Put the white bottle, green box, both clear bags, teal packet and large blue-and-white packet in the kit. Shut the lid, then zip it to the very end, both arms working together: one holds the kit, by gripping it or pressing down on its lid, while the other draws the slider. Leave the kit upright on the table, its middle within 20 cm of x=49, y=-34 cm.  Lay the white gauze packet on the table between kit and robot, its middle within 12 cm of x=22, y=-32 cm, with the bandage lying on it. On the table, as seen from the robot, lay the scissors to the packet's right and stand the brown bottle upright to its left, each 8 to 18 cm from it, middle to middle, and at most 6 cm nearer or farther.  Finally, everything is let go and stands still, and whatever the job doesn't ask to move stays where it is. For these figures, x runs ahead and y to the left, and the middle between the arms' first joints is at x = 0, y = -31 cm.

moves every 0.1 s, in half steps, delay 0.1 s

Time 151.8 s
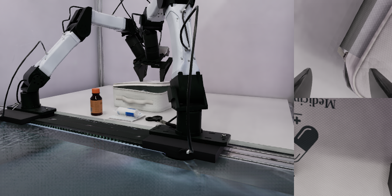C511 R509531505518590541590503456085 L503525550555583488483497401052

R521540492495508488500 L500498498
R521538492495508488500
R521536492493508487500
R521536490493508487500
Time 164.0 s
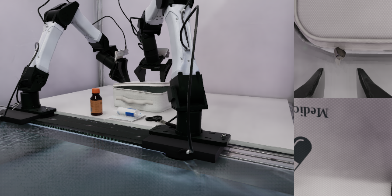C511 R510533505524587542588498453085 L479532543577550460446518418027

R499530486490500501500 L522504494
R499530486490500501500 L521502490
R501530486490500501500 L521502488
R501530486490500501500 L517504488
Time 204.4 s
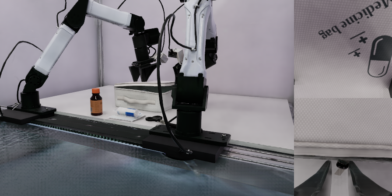C511 R530537499429548551547477586011 L498531519525597505537495407086

L477530492495502513500
L477530492495502513500
L479530492495502513500
L479530492495502513500
L479530492495502513500
L477530492495502513500
R507498505 L477530492495502513500
R511498511 L477530492495502515500
R518498522 L479530492495502515500
R523498530 L479530492495502513500
R525498536 L479530492495502513500
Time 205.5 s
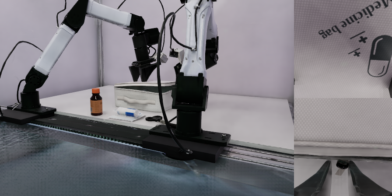C511 R531537501428548551547480586011 L498531519525597505537495407086

R526498538 L477530492495502513500
R526498538504498496500 L477530492495502515500
R526498538 L477530492495502515500
R526498538 L477530492495502515500
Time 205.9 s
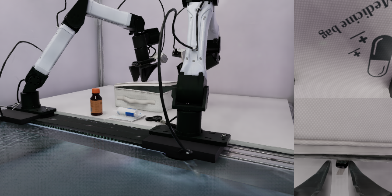C511 R535537506428548550547481586011 L498531519525597505537495407086

R525498536 L479530492495502513500
R525498536 L479530492495502513500
R524498536 L479530492495502513500
R521498532 L477530492495502515500
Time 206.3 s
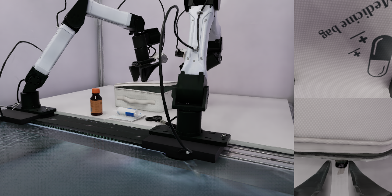C511 R538537512428548550547481586011 L498531519525597505537495407086

R519498528 L477530492495502515500
R514498523 L479530492495502513500
R512498517 L477530492495502513500
R509498511 L479530492495502513500
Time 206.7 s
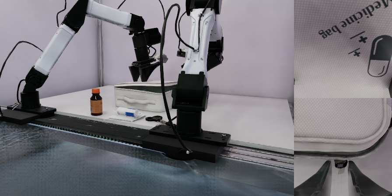C511 R540537516428548550547480586011 L498531519525597505537495407086

R507498505 L479530492495502513500
R504498504 L477530492495502515500
R504498504 L477530492495502515500
R504498504 L477530492495502513500
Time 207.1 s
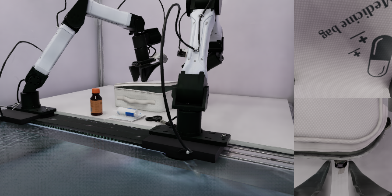C511 R541537516428548550547480586011 L498531519525597505537495407086

R504498504 L479530492495502513500
R504498504 L477530492495502513500
R504500504 L477530492495502515500
R504498504 L477530492495502515500
R504498504 L479530492495502513500
R504500502 L479530492495502513500
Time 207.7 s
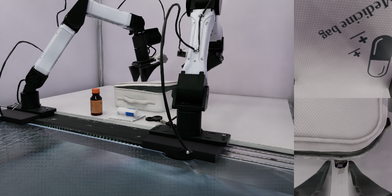C511 R541537516428548550546479586011 L498531519525597505537495407086

R504500502 L479530492495502513500
R504500502 L477530492495502515500
R502500502 L477530492495502515500
L477530492495502513500
L479530492495502513500
R504502500500500500509 L479530492495502513500
R504504496498502500508 L477530492495502515500
R511504489496500500507 L477530492495502513500
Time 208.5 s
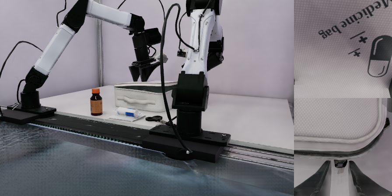C511 R541537517428548551546478586016 L498531519525597505537495407086

R510508481494498503500 L477530492495502513500
R515504485492506503500 L479530492495502513500
R517506488488516505500 L477530492495502515500
R511506487479536508500 L479530492495502513500
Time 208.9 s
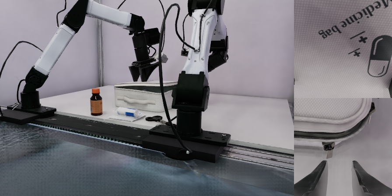C511 R546536517430548554547474584019 L498531519525597505537495407086

R505504487473554511500 L479530492495502513500
R496500476467570511500 L477530492495502515500
R496482480469582509500 L477530492495502515500
R493474487473586509500 L479530492495502513500
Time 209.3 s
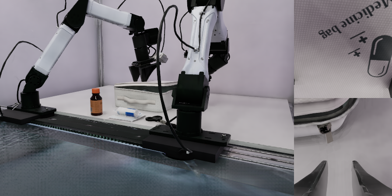C511 R550539514442552563566485573019 L498531519525597505537495407086

R487480491473588509500 L479530492495502513500
R485490491473580511500 L479530492495502513500
R487498491475574510500 L477530492495502515500
R489500489479564508500 L477530492495502513500
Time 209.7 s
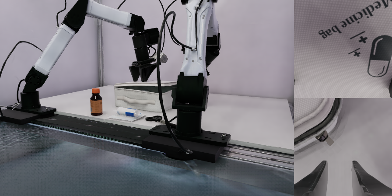C511 R549535513466559573588493547019 L498531519525597505537495407086

R491500487482554506500 L477530492495502513500
R491498485486544503500 L477530492495502515500
R491498485488536503500 L477530492495502515500
R489498485492528503500 L479530492495502513500
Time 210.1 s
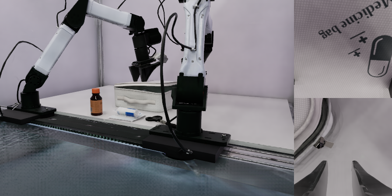C511 R548535512481565574596498526019 L498531519525597505537495407086

R485498485492522503500 L479530492495502513500
R485498485494516503500 L479530492495502513500
R485498485496510500500 L477530492495502515500
R487498485496508500500 L477530492495502513500
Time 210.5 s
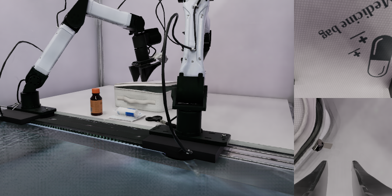C511 R548535512487566574598499518019 L498531519525597505537495407086

R487496485498506500500 L477530492495502513500
R485496485 L479530492495502513500
R485496485 L479530492495502513500
R485496487 L479530492495502513500
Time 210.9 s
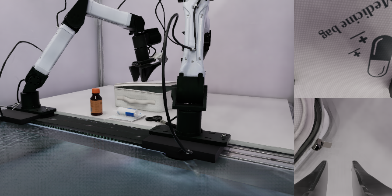C511 R548535512488566574599499517019 L498531519525597505537495407086

R491502491 L477530492495502515500
R497506492 L477530492495502515500
R501508494 L477530492495502513500
R502506498 L479530492495502513500
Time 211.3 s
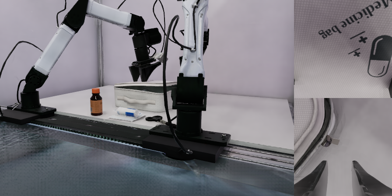C511 R547534510489567574599499515019 L498531519525597505537495407086

L479530492495502513500
L477530492495502513500
L479530492495502513500
R500504502500508500481 L477530492495502515500
R502506504502518500481 L477530492495502515500
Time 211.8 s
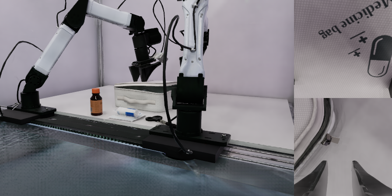C511 R547535510489567574599499515015 L498531519525597505537495407086

R494514501502524500488 L477530492495502515500
R486516499504528500500 L479530492495502513500
R484508504506524499500 L479530492495502513500
R487500509508520497500 L479530492495502513500
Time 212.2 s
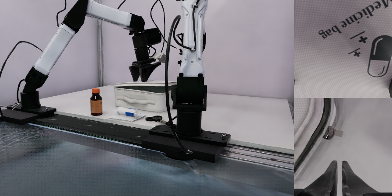C511 R544539507496570572600500506000 L498531519525597505537495407086

R494492519510514497500 L477530492495502513500
R496492520510510497500 L477530492495502515500
R498492520508504497500 L477530492495502515500
R502494520508500499500 L479530492495502513500
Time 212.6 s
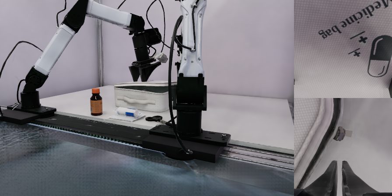C511 R542540508500569572600500500000 L498531519525597505537495407086

R504496520506492499500 L479530492495502513500
R504496522506488499500 L479530492495502513500
R507498527504480500500 L477530492495502515500
R505498532504474500500 L477530492495502515500
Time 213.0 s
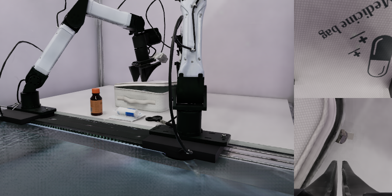C511 R542540508499568573600499502000 L498531519525597505537495407086

R510498539504470500500 L477530492495502515500
R506498540504468500500 L479530492495502513500
R502498538502466500500 L479530492495502513500
R497500536500464500500 L479530492495502513500
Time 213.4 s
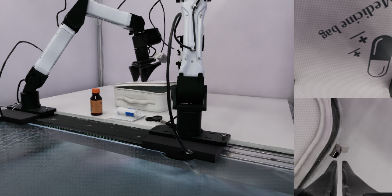C511 R544540512492567574599499512000 L498531519525597505537495407086

R497502534500462500500 L477530492495502515500
R495500537502462502500 L477530492495502515500
R491498537502464502500 L477530492495502513500
R489498535504464502500 L479530492495502513500
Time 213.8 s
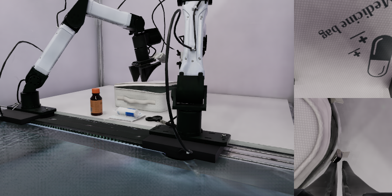C511 R544540516482568571597499525000 L498531519525597505537495407086

R489496533504470502500 L479530492495502513500
R491498529504476504500 L477530492495502515500
R489498531502482504500 L477530492495502515500
R487498535502486504500 L477530492495502515500
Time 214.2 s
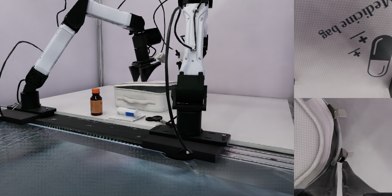C511 R544540519475568569594499535000 L498531519525597505537495407086

R485498538502490504500 L479530492495502513500
R483498538504490504500 L479530492495502513500
R485498536504492504500 L479530492495502513500
R481498536504492504500 L477530492495502515500
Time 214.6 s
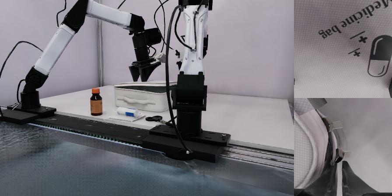C511 R544540522474568568593499536000 L498531519525597505537495407086

R483498532504492504500 L477530492495502515500
R484498526504492504500 L477530492495502513500
R488498521502492504500 L479530492495502513500
R488498519502494504500 L479530492495502513500
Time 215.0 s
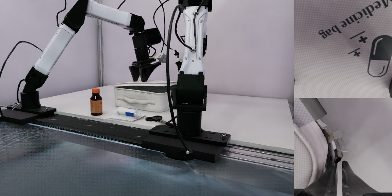C511 R543540524474568569593499537000 L498531519525597505537495407086

R488498519502494504500 L477530492495502515500
R488498519502494504500 L479530492495502515500
R490498517502494502500 L477530492495502515500
R491498509502494502500 L479530492495502513500
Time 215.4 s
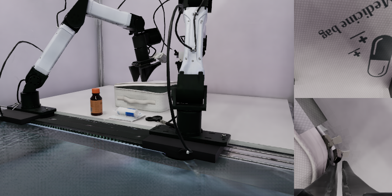C511 R543540526473568568593500537000 L498531519525597505537495407086

R494498505 L477530492495502513500
R494496505 L479530492495502513500
R494496505 L479530492495502515500
R494496505 L479530492495502513500
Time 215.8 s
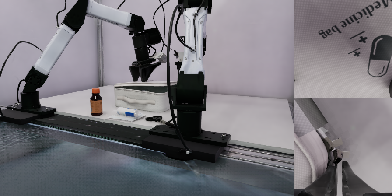C511 R543540526472568568592500538000 L498531519525597505537495407086

R494496505 L479530492495502513500
R494496505 L477530492495502513500
R494496505 L479530492495502515500
R496496504 L479530492495502515500
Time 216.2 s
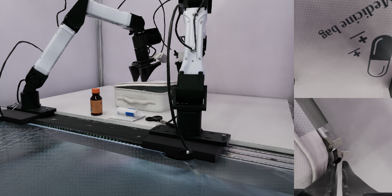C511 R543540526472568568592500539000 L498531519525597505537495407086

R496496504 L479530492495502513500
R496496504 L477530492495502513500
R498496504 L477530492495502513500
R498496504 L479530492495502513500
R498496504 L479530490495502513500
R498496502 L479530490495502513500
R498496502 L479530492495502513500
R498496502 L477530492495502513500
L479530492495502513500
L479530490495502513500
L479530490495502513500
R508500495 L479530492495502513500
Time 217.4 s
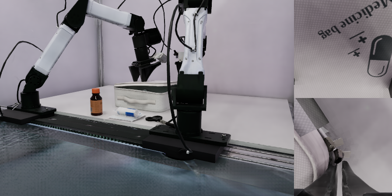C511 R542540527471567568592500539000 L498531520525597505537496407086

R517504490498498500500 L479530492495502513500
R528494481494498501500 L479530492495502513500
R540484472492498501500 L479530490495502513500
R555462471492502499500 L489520495499500506500
R565444468492504497500 L500508500500500500500
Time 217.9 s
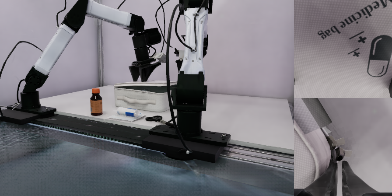C511 R542538527466565568590502543000 L498531520525597505537496407086

R569440465491508495500 L500500500
R566446456487510493500 L498494500
R555460449485510493500 L500486500
R547464447483510494500 L500478500
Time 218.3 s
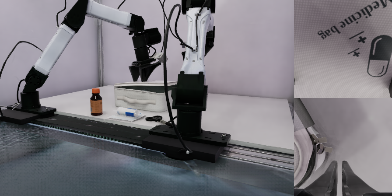C511 R548528529465562570590501544000 L498531520525597505537496407086

R544470452485510491500 L496466498498500502500
R544472456487510491500 L489456495498500504500
R538482456487510491500 L471438495500500500500
R536490456487512493500 L453428492502502498500
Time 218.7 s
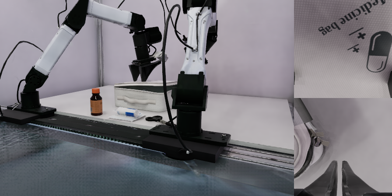C511 R551524528464562570589501545000 L498529520523597505537496407086

R532494459487512493500 L425424489
R532496461487512493500 L402414487503502494500
R532496461487512493500 L405414491503500492500
R532496461487512493500 L419424494503500492500
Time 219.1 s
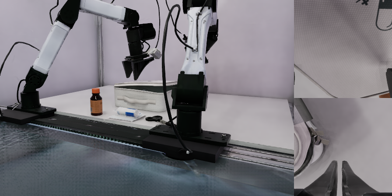C511 R551523527464562569589502545000 L488524517521598504537496407086

R529498463487512493500 L441442494501500494500
R521504472489510493500 L449460491
R510514481489506495500 L457468490
R503522488490502497500 L461468492
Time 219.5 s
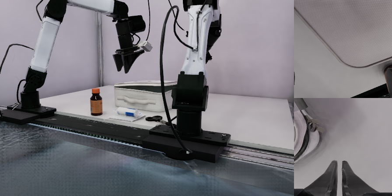C511 R555520524468564570591500541000 L479518517522597505538496407086

R501522492492502499500 L473466493
R498518496 L481468494501502494500
R498514500 L487470495501502494500
R496512502 L487474495
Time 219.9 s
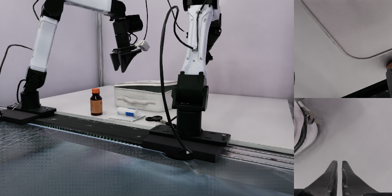C511 R555521522471567568592500540000 L476517517522597505538496407086

R496512502 L489472495499500494500
R496512500 L489472495499500494500
R498512502 L490474497
R500508502 L494482499
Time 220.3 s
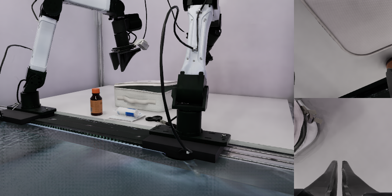C511 R555522522471567568592500540000 L476515516523597505537496407086

R500504504 L496494498
R500504504
R499504506 L502504500
R498504504 L502504502
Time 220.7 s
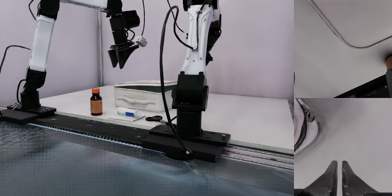C511 R555522522471568568592500540000 L475513516525597505537495407086

R498502504 L502504502
L502504502
L502504502
L502504502
L502504502
L502504502
L502504502
R500498500500498502540 L502504502
R500498500500500500540 L502504502
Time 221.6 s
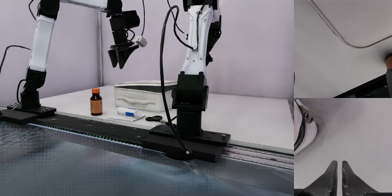C511 R555523522471568568592500540003 L475513516525597505537495407086

R498498500500498500540
R496496500502498500540
R500496500502500500540
R500496500502500500531
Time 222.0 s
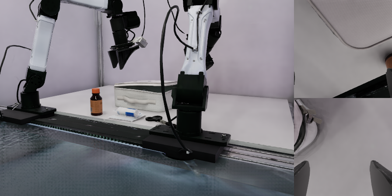C511 R555523522470567568592501540066 L475514516524597505537495407086

R500496500502500500509
hold
hold
hold
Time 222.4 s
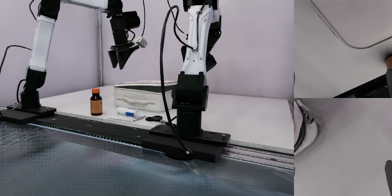C511 R555523522470567568592500540085 L475514516524597505537495407086

hold
hold
hold
hold
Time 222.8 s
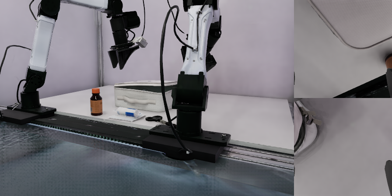C511 R555523523470567568592500540085 L475514516524597505537495407086

hold
R500496500
R500496500
R500496500
R500496500
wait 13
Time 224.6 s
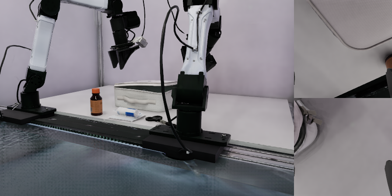C511 R555523522470567568592500540085 L475514516524597505537495407086

hold
hold
hold
hold
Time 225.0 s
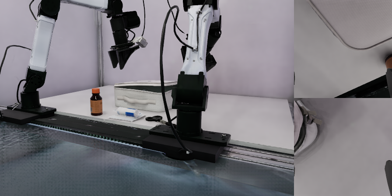C511 R555523522470567568592500540085 L475514516524597505537495407086

done
